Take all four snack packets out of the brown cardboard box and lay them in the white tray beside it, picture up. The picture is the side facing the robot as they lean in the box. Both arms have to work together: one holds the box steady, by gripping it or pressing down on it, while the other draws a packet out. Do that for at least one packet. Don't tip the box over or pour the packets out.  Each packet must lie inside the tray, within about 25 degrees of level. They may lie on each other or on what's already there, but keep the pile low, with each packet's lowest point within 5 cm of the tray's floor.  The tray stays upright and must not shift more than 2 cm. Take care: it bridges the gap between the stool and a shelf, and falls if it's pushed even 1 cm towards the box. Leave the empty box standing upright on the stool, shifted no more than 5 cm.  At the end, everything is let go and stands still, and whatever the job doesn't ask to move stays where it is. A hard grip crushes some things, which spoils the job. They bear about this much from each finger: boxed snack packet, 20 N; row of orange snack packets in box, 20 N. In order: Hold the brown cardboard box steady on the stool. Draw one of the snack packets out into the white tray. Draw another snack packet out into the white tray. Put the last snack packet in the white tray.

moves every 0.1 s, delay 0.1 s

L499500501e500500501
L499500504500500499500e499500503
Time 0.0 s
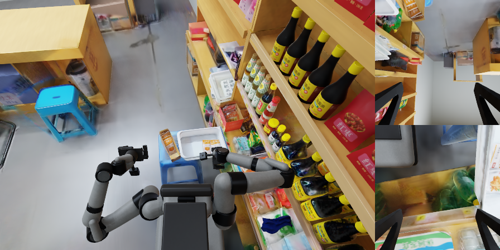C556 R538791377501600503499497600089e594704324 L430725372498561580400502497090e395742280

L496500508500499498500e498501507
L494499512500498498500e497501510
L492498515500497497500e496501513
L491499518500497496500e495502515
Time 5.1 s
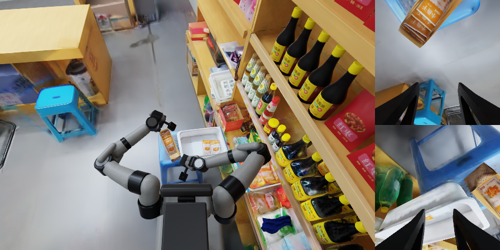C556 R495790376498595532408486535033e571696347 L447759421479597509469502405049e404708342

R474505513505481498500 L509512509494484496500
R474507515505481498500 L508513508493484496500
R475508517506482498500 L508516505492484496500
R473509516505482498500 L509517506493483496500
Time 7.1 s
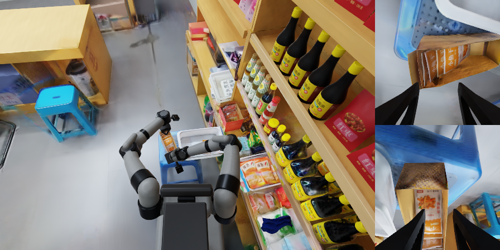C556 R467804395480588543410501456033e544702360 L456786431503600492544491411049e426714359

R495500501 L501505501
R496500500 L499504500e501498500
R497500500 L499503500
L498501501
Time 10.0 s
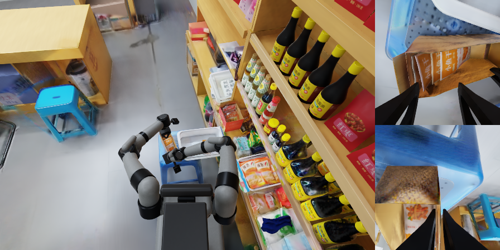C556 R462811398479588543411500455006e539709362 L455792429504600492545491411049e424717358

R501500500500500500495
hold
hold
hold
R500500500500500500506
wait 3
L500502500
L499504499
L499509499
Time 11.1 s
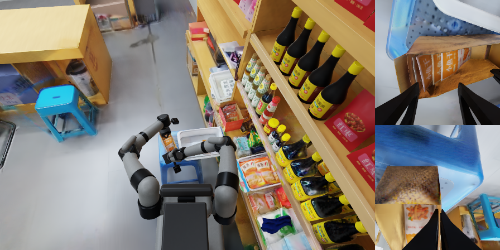C556 R462811398479588543411500455002e539709362 L455792429504600493545492411049e424717358

L500513499
L502512497
L505509493
L508509486499500500509
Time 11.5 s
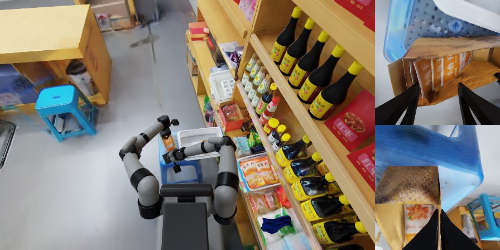C556 R462811398479588543411500455002e539709362 L455796429504600494546492411049e424720358

L512511480499500500509
L512511478498500499505
L508511480497499499500
L506512482496499499500
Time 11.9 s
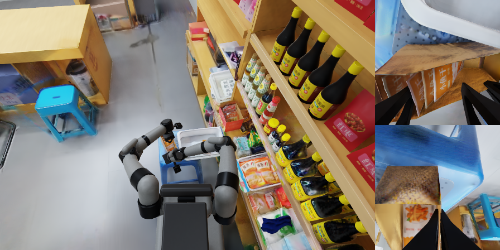C556 R462811398479588543411500455002e539709362 L461799423505600493545492411057e423723357

L507513484495500499500
L504516489494500498500
L502519493493499497500
L501513496494499497470
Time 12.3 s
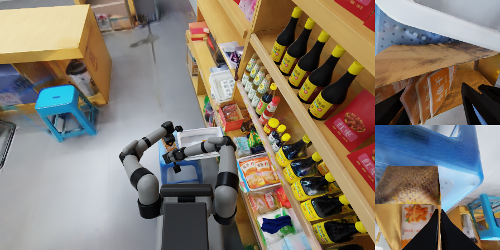C556 R462811398479588543411500455002e539709362 L461805419506599487545486412057e423725357

L501503498497500498469
L501497502499500499483
L498496505
L498494504
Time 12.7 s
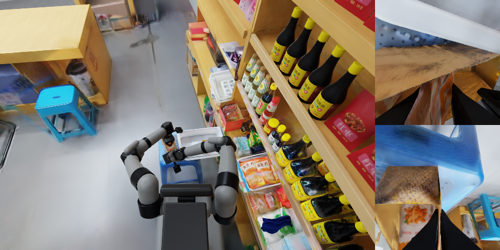C556 R462811398479588543411500455002e539709362 L462807418508598484545482413029e424726357

L497491504
L497488504500500500492
L497486503500500500493
L498490505504495504495
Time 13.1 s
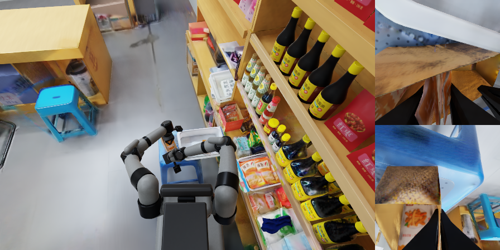C556 R462811398479588543411500455002e539709362 L462803420508599485545483412025e424725358

L498494507509489507500
L499497508511487507500
L502500505510487505507
L501499503511486505500
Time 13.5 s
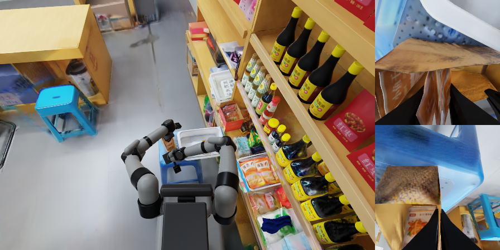C556 R462811398479588543411500455002e539709362 L459801424501600498559498419024e424727357

L500497502511486505500
L502496501511488504500
L501493502511489504500
L500487503507494502500
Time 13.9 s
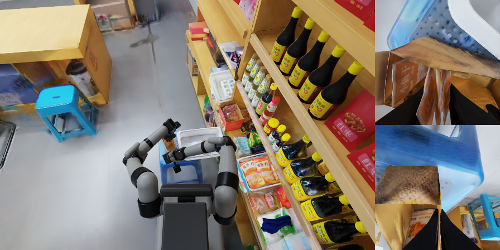C556 R463811398479588543411500455002e539709362 L459799426492599515573516433024e425733357

L501486501
L499468500493500496500
L496450501486500493500
L499445502485499491500
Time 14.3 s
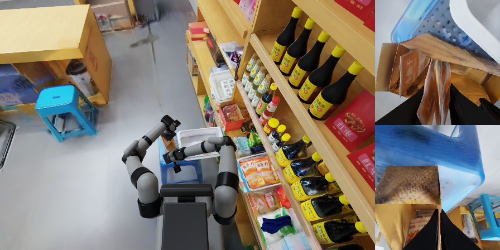C556 R463811399479588543411500455002e539709362 L460794424495599509575510434024e426726358

L500451503486499492500
L507461496484501491500e537441500
L511464493484501491500e541455499
L507472499492500495500
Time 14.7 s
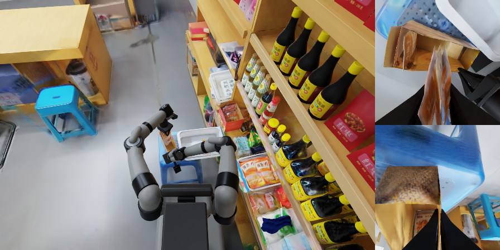C556 R463811398479588543411500455002e539709362 L459778422508598483575483437024e435701360

L506486502
L504498499
L502501498
hold
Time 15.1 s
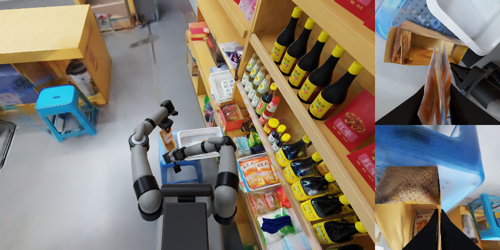C556 R463811398479588543411500455002e539709362 L461772423510598480575480437024e441695360

hold
hold
hold
hold
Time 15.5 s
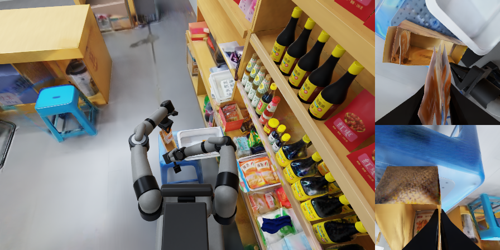C556 R463811398479588543411500455002e539709362 L461773423510597480575479437024e441696360

hold
L515501498500498498500
L530503496500495496500
L541504494499494494500
L530504494498498495500
L527504494498498496500e511502503
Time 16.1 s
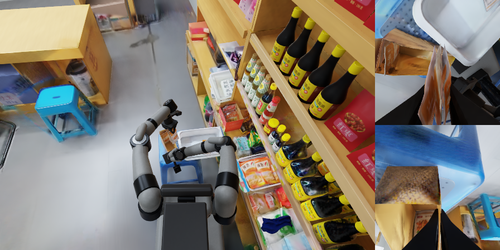C556 R463811398479588543411500455002e539709362 L471774422517597481577475442024e442698362

L532502495499495495500e512503503
L538502496500494495500
L528500497499497496500
L524504494498496497500
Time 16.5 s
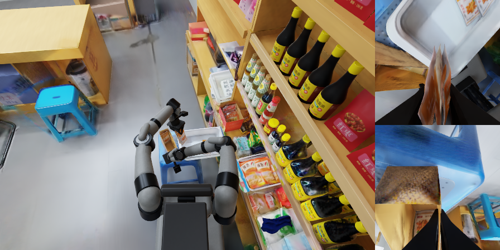C556 R463811398479588543411500455002e539709362 L485774420525595481578468447024e447700363

L529504494498494496500e516498501
L537503494498494494500e521495500
L527499498501498497500
L528497499501497496500
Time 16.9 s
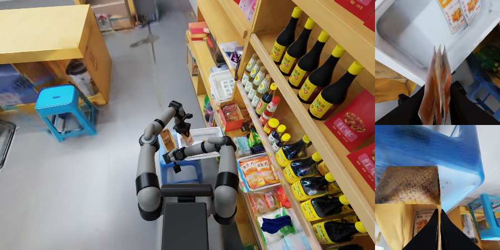C556 R463811398479588543411500455002e539709362 L495777417532593480580462454024e451702364

L530503498500495496500
L534505497499494495500
L526502496499497496500
L523508496500497496500
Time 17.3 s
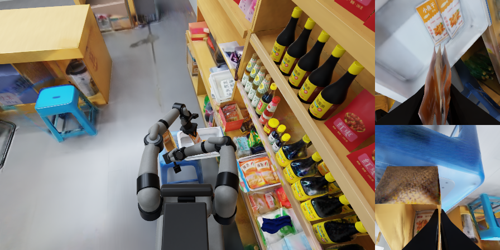C556 R463811398479588543411500455002e539709362 L507778417539590482580457459024e456702364

L525515497500495496500
L525517495498495496500e511510500
L527520494498496495500
L526525496499496495500
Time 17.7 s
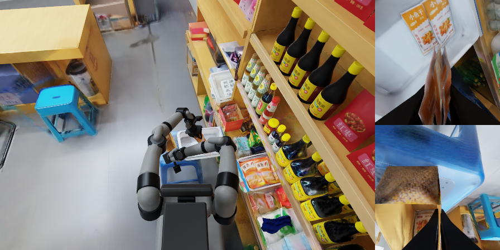C556 R463811398479588543411500455002e539709362 L516784416545588484580452464024e460706364

L520527496499496496500
L518529495498496496500
L519530496498495496500
L518531495499496496500
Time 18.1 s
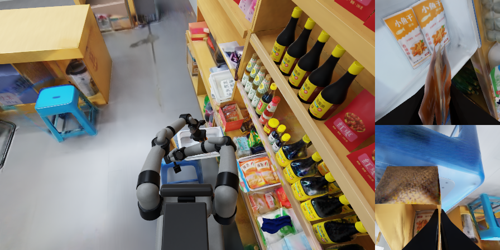C556 R463811398479588543411500455002e539709362 L523795415551585486579447470024e463712364

L514524496499498497500
L508519498
L502511499499499499540
L501504497499500499540
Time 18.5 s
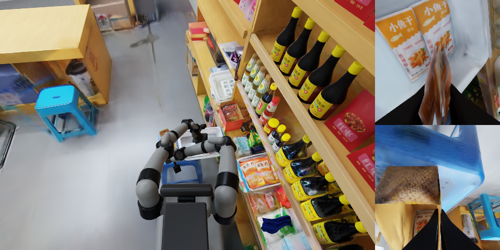C556 R463811398479588543411500455002e539709362 L527805414553584488579445473037e467719364

L491503501500500499540
L486504501500500499531
L478507504500500500519
L476507505500499500507
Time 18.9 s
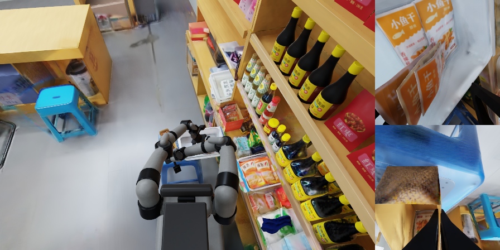C556 R463811398479588543411500455002e539709362 L524806414555583487578444472084e465719364

L478506503
L476507503
L482485500
L487464496
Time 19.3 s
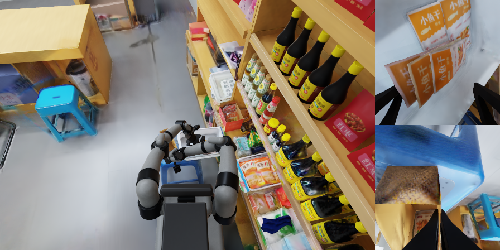C556 R463811398479588543411500455002e539709362 L516808415555583487578444473087e459719364

L490445499
L488440500e467469496
L490464499e479484497
L493488501
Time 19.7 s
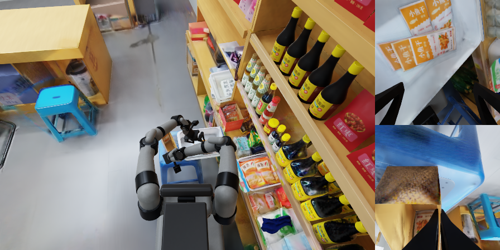C556 R463811398479588543411500455002e539709362 L513787414556582488578444472087e448710364

L496501499
L498501498
L498500498
L499500498
L498501499
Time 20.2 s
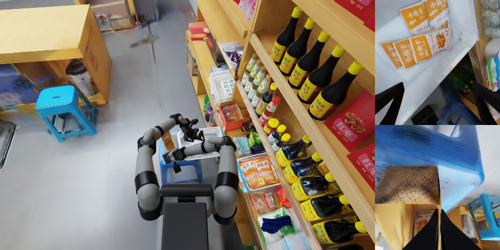C556 R463811398479588543411500455002e539709362 L512788414555582488578444472087e446709363

hold
hold
hold
hold
hold
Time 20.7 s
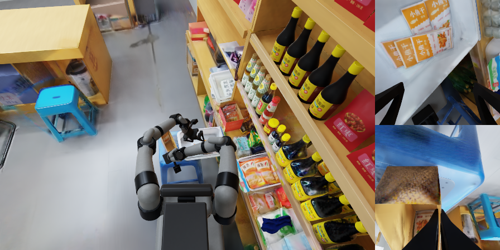C556 R463811398479588543411500455002e539709362 L512788414555583488578444473087e446708363

L486497504504504506460
L471494508507508511460
L478493509506506508472
L480491509507506507492
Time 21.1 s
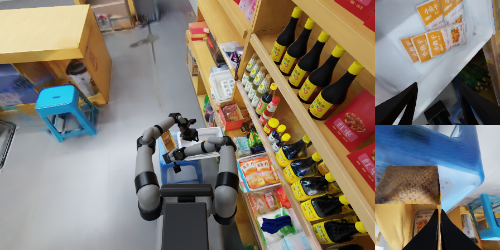C556 R463811398479588543411500455002e539709362 L503787416545589490582454465043e445706363

L473492509509509510500
L481492507506506507500
L479492510506505508500
L473493510508509511500
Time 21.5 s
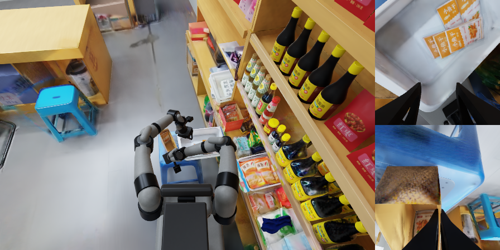C556 R463811398479588543411500455002e539709362 L495786418535594494583466455044e444702362

L482493507506507507500
L481491507506506507500
L472492509508509511500
L480492507506506507500
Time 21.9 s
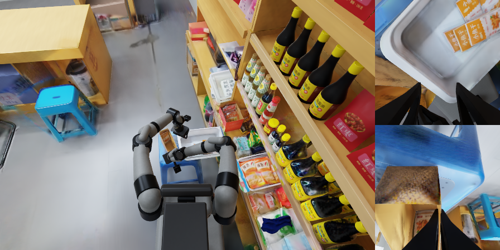C556 R463811398479588543411500455002e539709362 L486785421521598499581482444044e443699361

L480491509507505507500
L474492509508509510500
L482493508506507507500
L480493510507506507500
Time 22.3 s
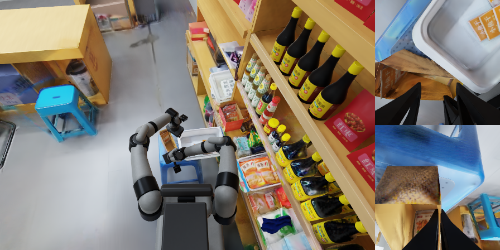C556 R463811398479588543411500455002e539709362 L474782424508599507576499436044e440694358

L474495511509509510500
L469502511509509512500
L472507511508508510500
L481509508506507508500e491506499
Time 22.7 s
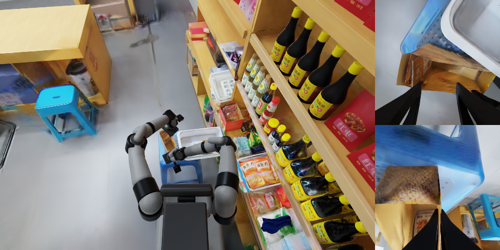C556 R463811398479588543411500455002e539709362 L464783428495598517569516429044e438693357

L488510506505505505500e492508501
L492512504503503503500
L494511503502503503500
L495509504503503502500
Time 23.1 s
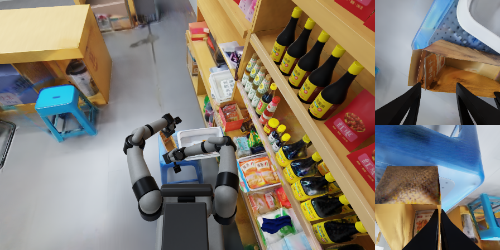C556 R463811398479588543411500455002e539709362 L458787429489597523563525426044e435695357

L498507504503503502500
L497506503502502502500
L498505502
L498505503502502501500
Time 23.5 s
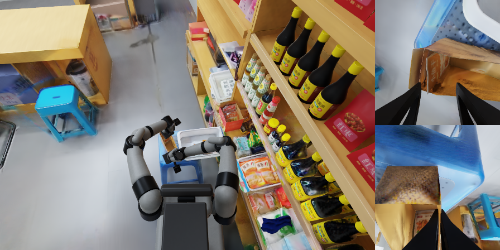C556 R463811398479588543411500455002e539709362 L456790430487596525560528425044e435697357

L498505503502502502500
L498504503
L501502502
L501500503
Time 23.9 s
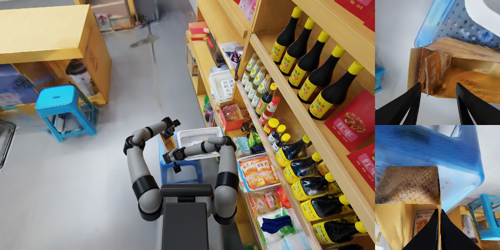C556 R463811398479588543411500455002e539709362 L455792430486595526559530425044e435698357

L501499503
L501499503
L501499503
L501499503
L502499501
L502499501
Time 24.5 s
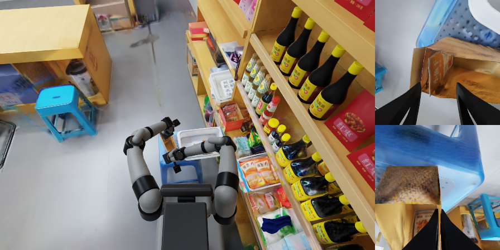C556 R463811398479588543411500455002e539709362 L454792431485595527559530425044e435698357

hold
hold
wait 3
L501504501
L502509501500501500500
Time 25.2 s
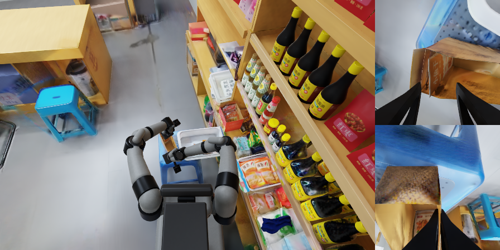C556 R463811398479588543411500455002e539709362 L455792431485595527559531425044e435698358

L503513499
L502514497
L501511496498500499492
L501508496497500499492
